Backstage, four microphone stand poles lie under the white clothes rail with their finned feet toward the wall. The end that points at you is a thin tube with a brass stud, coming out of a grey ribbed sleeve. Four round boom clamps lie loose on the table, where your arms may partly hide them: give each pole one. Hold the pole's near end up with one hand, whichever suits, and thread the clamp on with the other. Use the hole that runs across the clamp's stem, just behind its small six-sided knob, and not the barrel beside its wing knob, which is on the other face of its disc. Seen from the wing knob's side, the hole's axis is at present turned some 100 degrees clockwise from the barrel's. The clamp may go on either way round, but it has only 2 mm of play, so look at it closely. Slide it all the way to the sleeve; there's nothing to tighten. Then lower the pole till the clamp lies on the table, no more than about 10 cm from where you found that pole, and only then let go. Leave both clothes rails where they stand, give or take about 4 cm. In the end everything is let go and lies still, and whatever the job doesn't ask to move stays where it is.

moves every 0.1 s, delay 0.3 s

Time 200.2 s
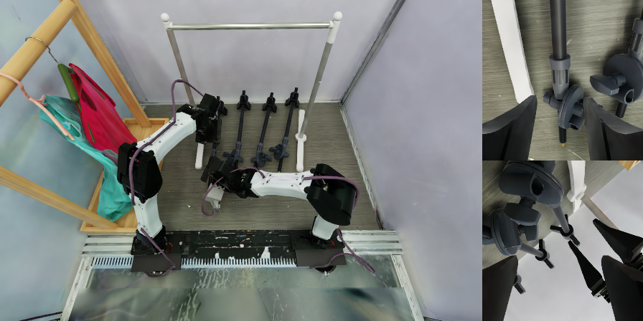C561 R476680351454568557422439510086 L465681377503592540600498496048

R500492500 L500504502
R499494500 L500506502
R499498500 L500506501
L500505500
hold
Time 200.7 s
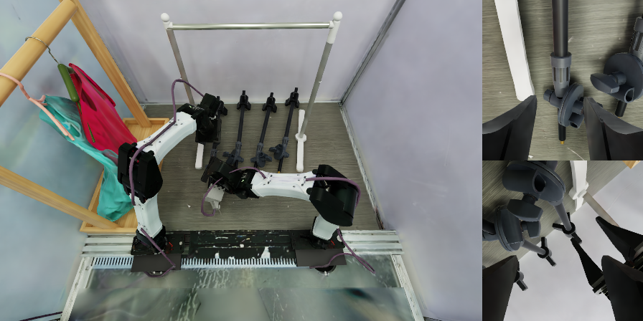C561 R476678351455568558422438511086 L465681377502592540600499497048

hold
hold
hold
hold
hold
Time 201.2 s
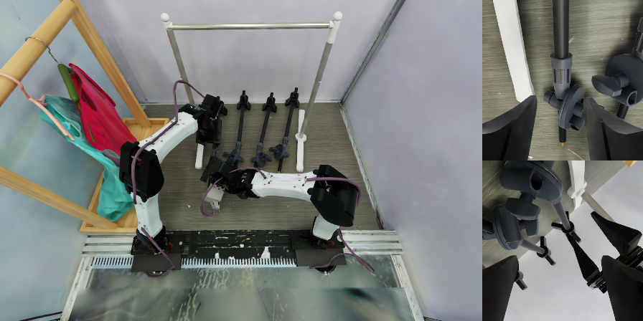C561 R476678351454567558422438511086 L465683377501592539600500498048

hold
hold
hold
hold
hold
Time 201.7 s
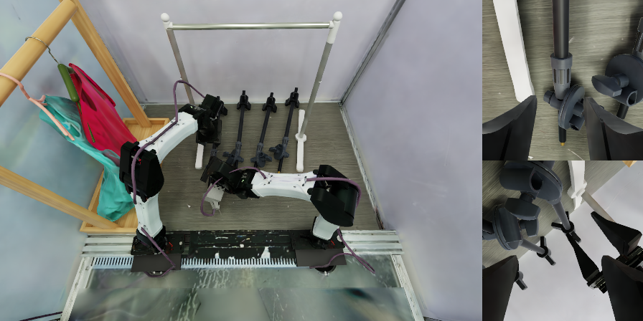C561 R476678351454567558422438511086 L465683377501592539600500498048

hold
hold
hold
hold
hold
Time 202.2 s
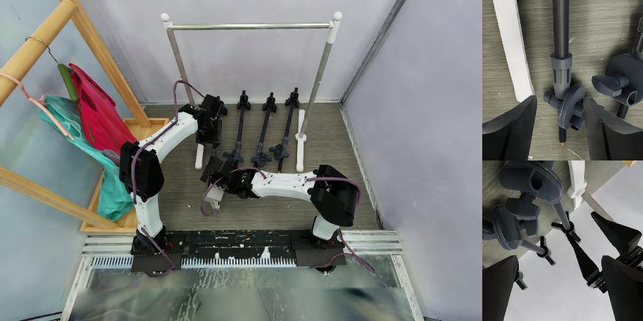C561 R476678351454567558422438511086 L465683377501592539600500498048

done
